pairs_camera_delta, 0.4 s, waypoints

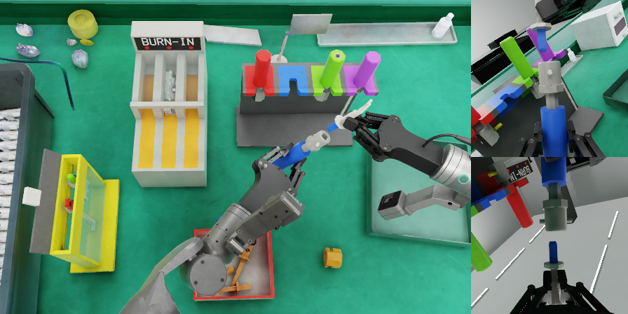R 176 -56 617, -87 -46 17, -46 61 -64, 7. L 103 -3 712, 62 -71 35, 70 69 17, 26. Camera 838, 2 -38 -93

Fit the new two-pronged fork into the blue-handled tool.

R: position x=-4 y=+9 z=+5 rotation rx=-0.1 ry=+0.0 rz=+0.0 grip=-7 | L: position x=+0 y=+0 z=+1 rotation rx=+0.1 ry=+0.0 rz=+0.0 grip=-26
